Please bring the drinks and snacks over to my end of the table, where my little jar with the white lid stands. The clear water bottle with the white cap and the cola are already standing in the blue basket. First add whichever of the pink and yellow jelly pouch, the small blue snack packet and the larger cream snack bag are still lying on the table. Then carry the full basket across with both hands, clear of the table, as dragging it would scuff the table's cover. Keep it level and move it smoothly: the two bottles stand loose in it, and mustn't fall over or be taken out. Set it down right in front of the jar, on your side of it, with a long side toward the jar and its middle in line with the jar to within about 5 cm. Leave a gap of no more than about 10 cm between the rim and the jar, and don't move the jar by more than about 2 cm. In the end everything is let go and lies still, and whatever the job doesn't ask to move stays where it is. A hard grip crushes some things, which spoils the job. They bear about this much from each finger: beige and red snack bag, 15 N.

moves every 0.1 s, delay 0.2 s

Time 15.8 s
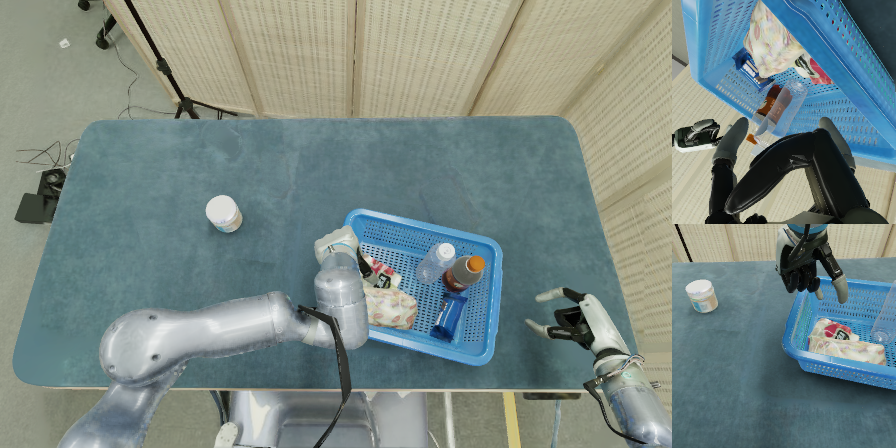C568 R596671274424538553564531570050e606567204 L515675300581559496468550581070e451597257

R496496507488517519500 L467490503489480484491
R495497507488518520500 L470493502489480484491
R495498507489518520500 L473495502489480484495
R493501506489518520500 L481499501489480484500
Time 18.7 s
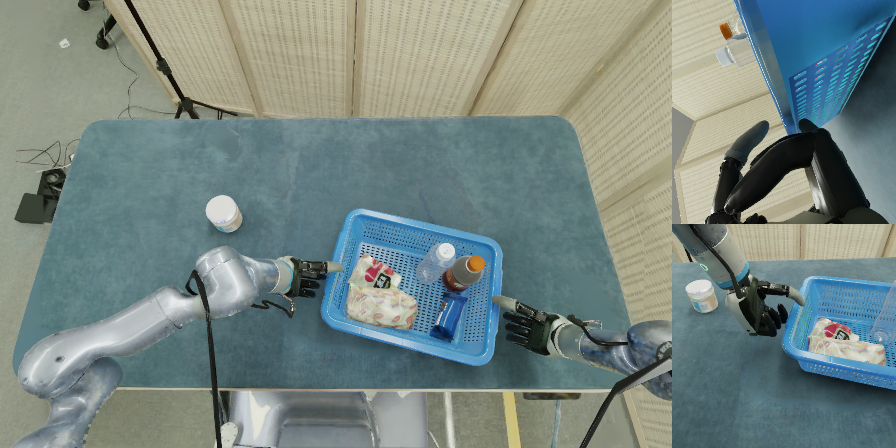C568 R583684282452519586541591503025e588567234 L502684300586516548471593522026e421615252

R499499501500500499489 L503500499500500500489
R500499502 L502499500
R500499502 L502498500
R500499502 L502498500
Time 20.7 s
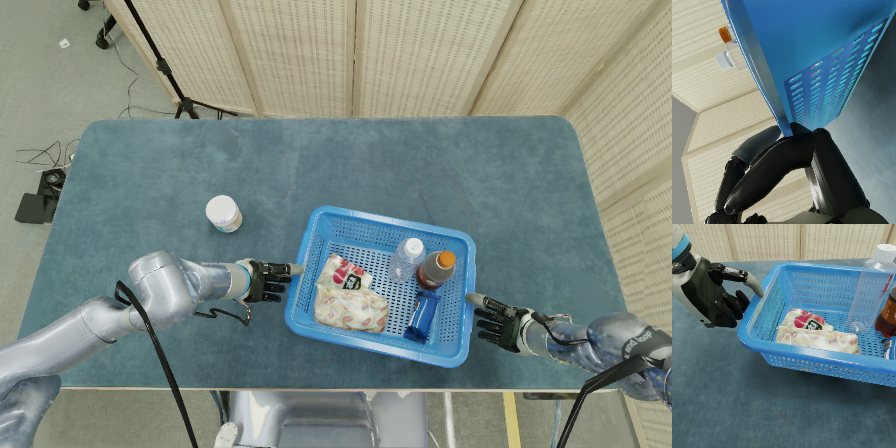C568 R563674282449519584541591504008e576555236 L482674296584516551469593521008e403609245

R442499501500495500497 L442500490499495499498
R442499500500495500497 L442500489499495500498
R443499499500496500497 L443499489500495500498
R442499499501496500497 L442499490500495499498
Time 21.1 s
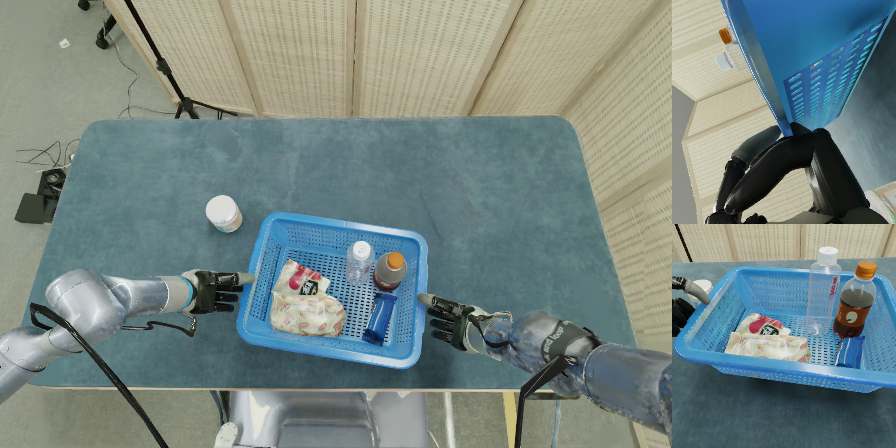C568 R540674283445519581541591506008e562554241 L458674292582516555468593520008e388607232

R443500498501495500497 L443500489499495499498
R442500499500495500497 L442500489499494499498
R442499500500495500497 L442499490500494499498
R442499499501495500497 L443499490500494499498
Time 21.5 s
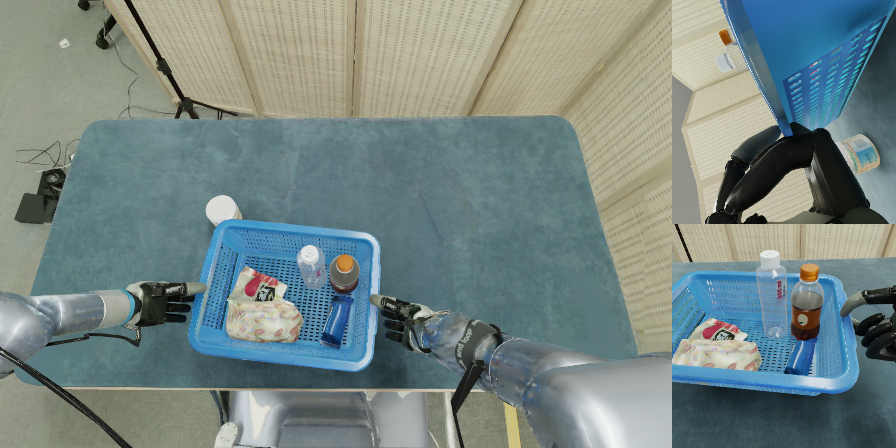C568 R517674282441519578540591508008e542554242 L435674288580516558467593519008e379605217

R443499499501495500497 L443499490499494499498
R444499499500495500497 L445499490499494499498
R446499500500495500497 L446499490499494499498
R454503499501496499497 L454503492499495499498
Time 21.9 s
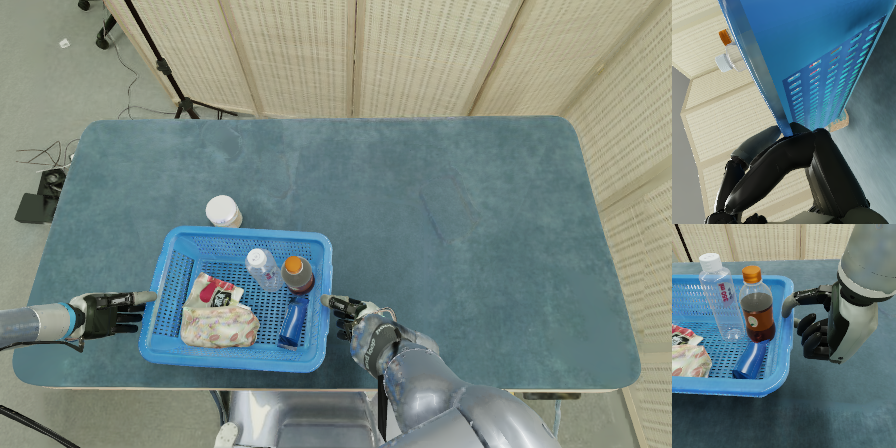C568 R494674283437519576539591510008e518557236 L412674284577516562466593517008e376603207

R462506500501496499497 L462506493499496499498
R477514500501497499497 L478514495499497498497
R489521501 L489521497499497498497
R497521502 L498521499
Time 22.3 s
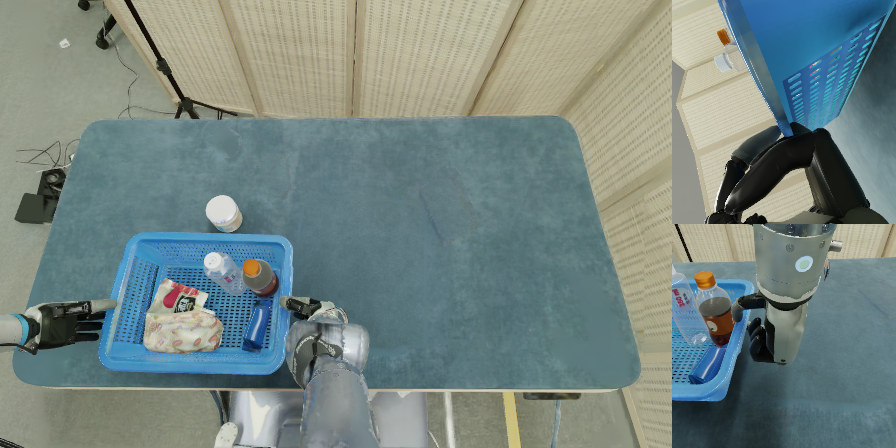C568 R476676282434519573539591512008e503563227 L394676281574517565465592516008e375603204

R500516502 L500515500
R501509503 L501508502
R501505503 L501505501e502508500
R500502503 L501502501e502506499
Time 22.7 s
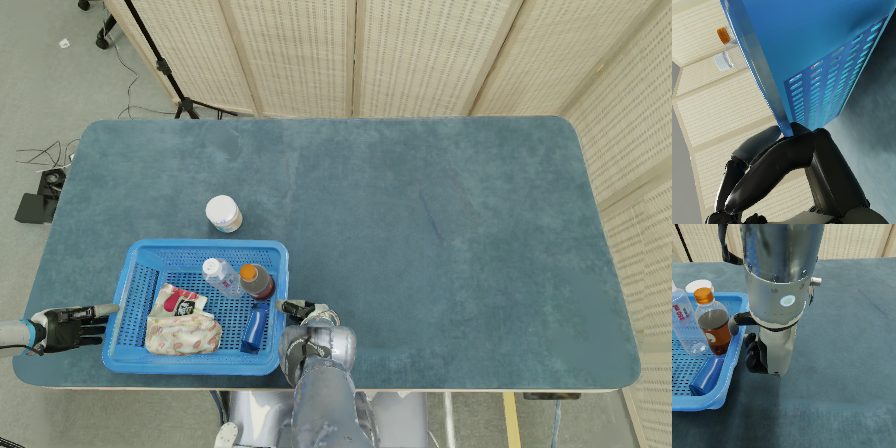C568 R474683282433519572540591512008e501569229 L392683281573517566466593515008e377608205

R500500503
R500500502
R500499502
R500499502
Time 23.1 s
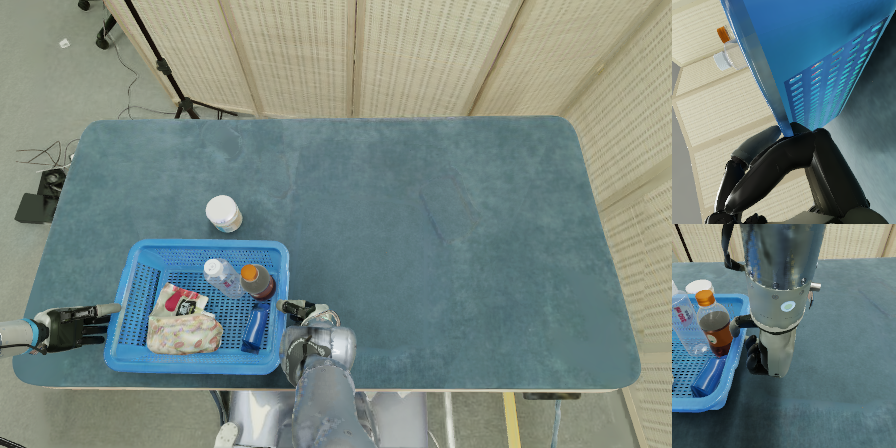C568 R474684283433519572540591512008e501570229 L392684281573517566466593515008e377609205

R500500502
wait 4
R501499501500500500540 L500499499500500500540
R502499501500500500540 L499499499500500500540
R508500500500500500527 L492500499500500500527
R516502496499500500509 L484503498500500501510
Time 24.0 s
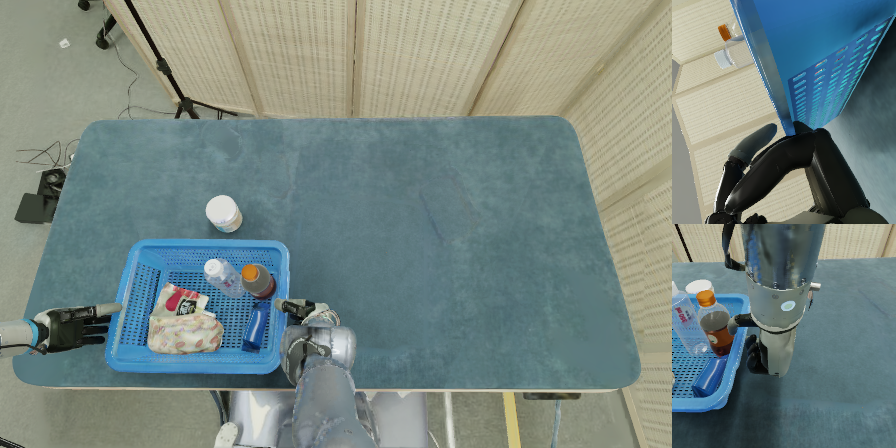C568 R474684283433518572539591513025e502570230 L393684281573516567467593515024e377609205

R522494493498501500506 L477494497500499501506
R524484492 L475484494
R520477490 L476477492
R517475489 L480476491
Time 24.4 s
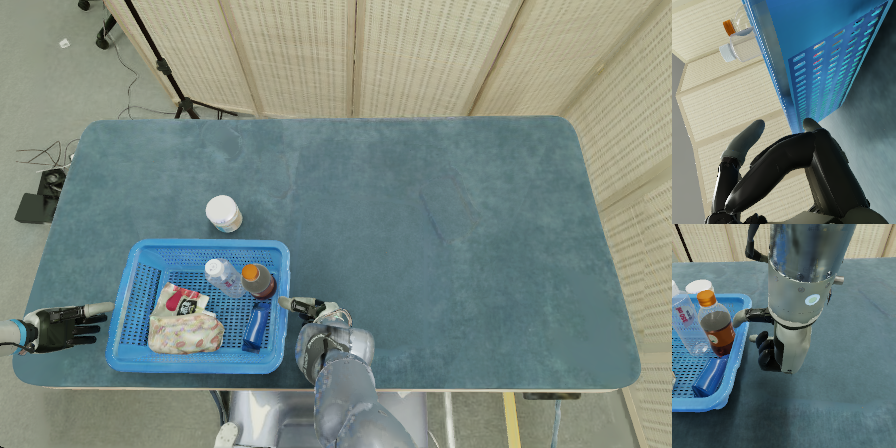C568 R480681283433518572539591514038e506566232 L388681281573514566468593516039e377608206

R510480490 L484481491
R507487492 L486488492
R505495494 L492496495
R503500496 L494501496
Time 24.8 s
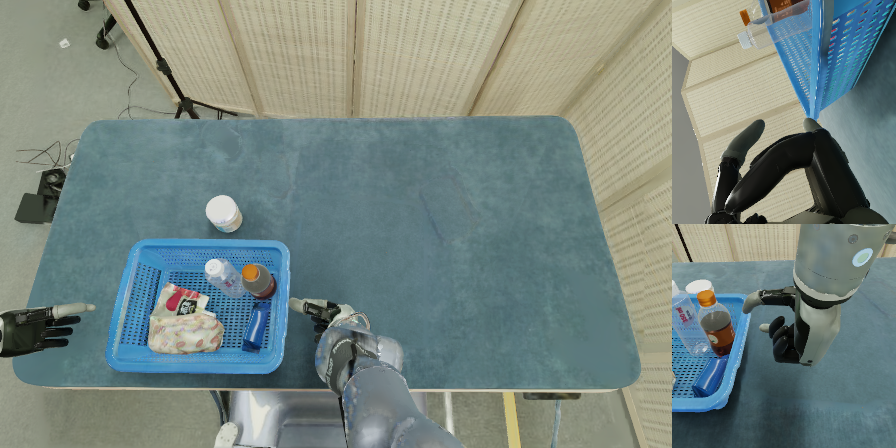C568 R485673280434518573539591513038e512556232 L382672279573514567468593516039e376603206

R502501497 L495503496
R502501496 L495503496
R502502496 L495503497
R502502496 L496503497
R501502497 L497502497
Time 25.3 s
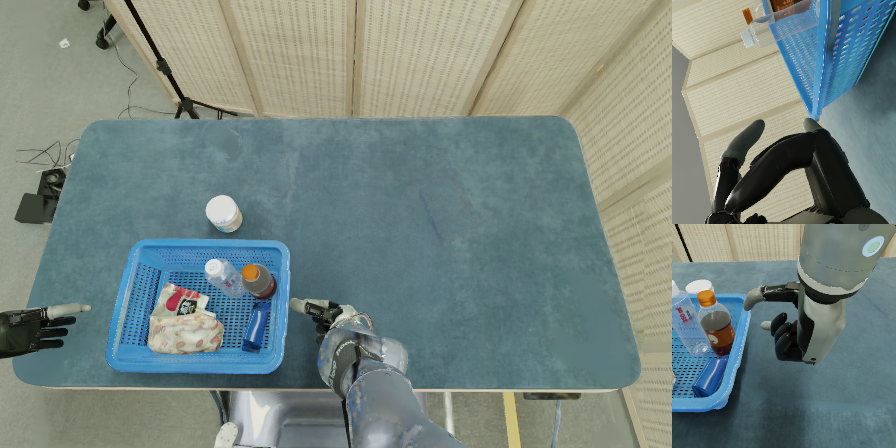C568 R486671280433518572539591513039e513555231 L381671279573514567468593516039e375602206

R501501498 L498501498
L498501499
hold
hold
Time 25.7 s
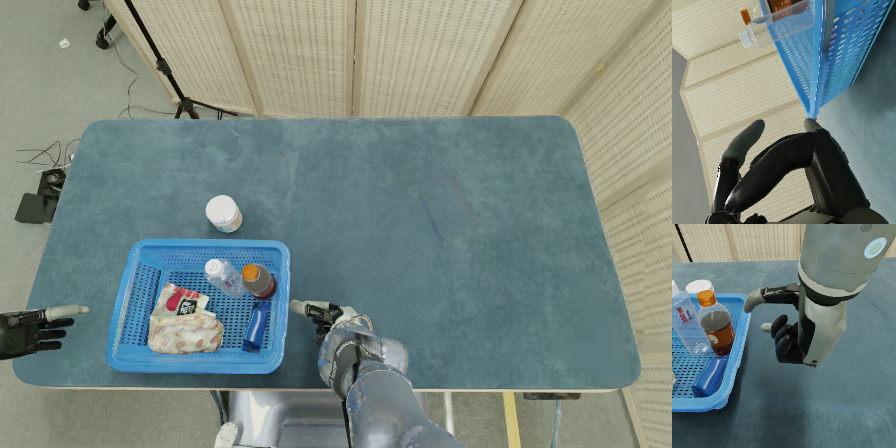C568 R486671279433518572539591513039e513555231 L380671278573515567467593515039e375602206

hold
hold
hold
hold
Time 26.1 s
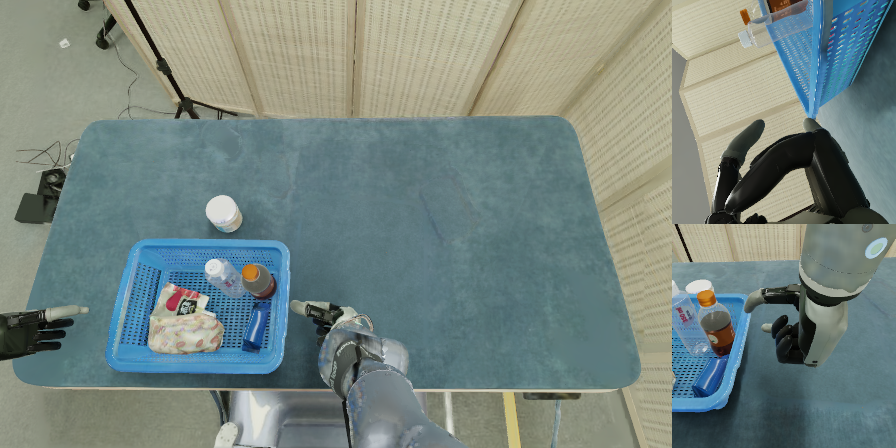C568 R486671279433519572539591513039e513555231 L380671278573515567467593515039e375602206

hold
hold
hold
hold
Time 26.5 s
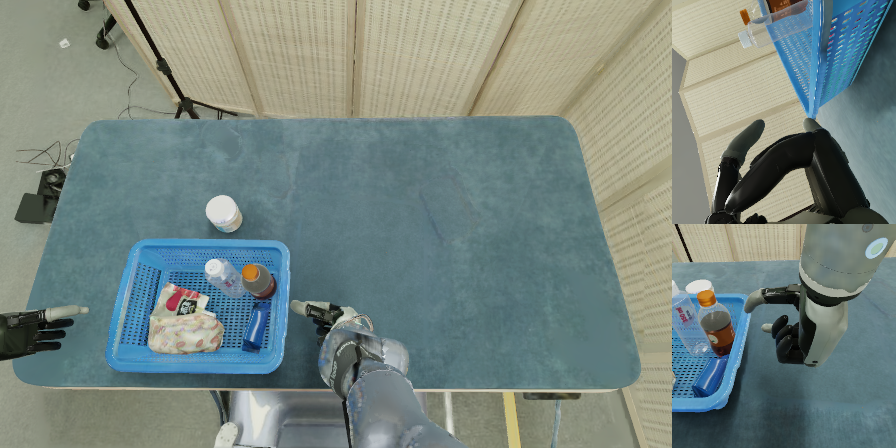C568 R486672279433519572539591513039e513555231 L380671278573515567467593515039e375602206

hold
hold
hold
hold
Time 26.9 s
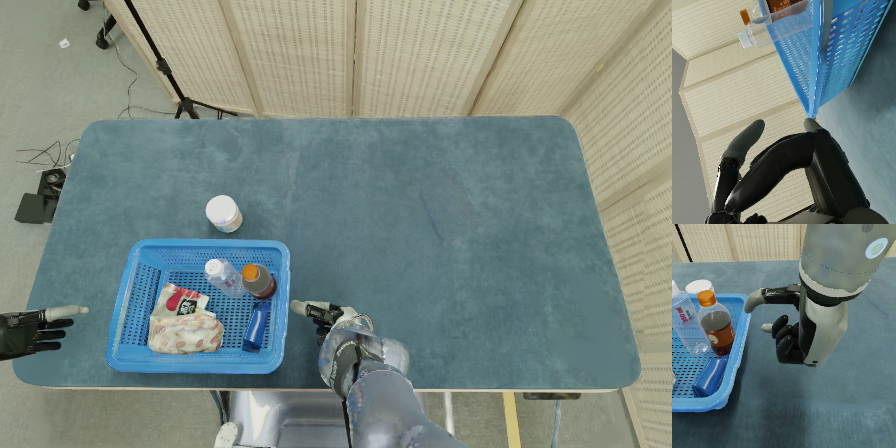C568 R486672279433519572539591513039e513555231 L380671278573515567467593515039e375602206

done
